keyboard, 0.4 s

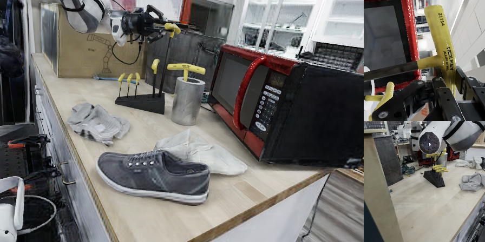R -43 -8 866, 96 -9 -26, -11 -99 -8, 22. Camera 306, 6 37 93, 99 -17 0

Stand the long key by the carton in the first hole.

> a1 f9 s10 i2 x22
